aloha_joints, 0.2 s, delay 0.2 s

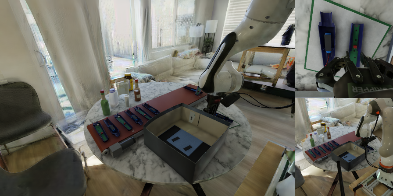R joints 2 18 -21 -145 20 161 -39, 424 -172 18, 1 0 -100, -2 100 0, 35. Camera 118 510 510, 71 -53 -46, -60 -80 -3
[0.034, 0.310, -0.360, -2.523, 0.357, 2.807, -0.678, 0.40]

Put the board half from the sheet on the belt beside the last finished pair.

[0.122, 0.201, -0.451, -2.516, 0.225, 2.703, -0.556, 0.00]
